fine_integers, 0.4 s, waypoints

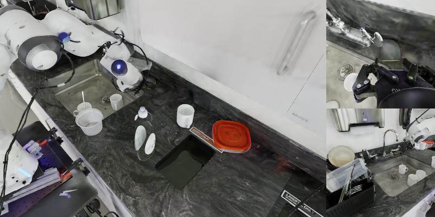R 709 -32 164, 60 24 -77, 37 -93 0, 84. Camera 102 -749 924, 51 49 -71, 70 -72 1
70900,-3189,16430,-27865,-5298,-10144,8420

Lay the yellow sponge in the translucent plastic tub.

71534,-3149,15968,-27894,-5276,-10221,8021
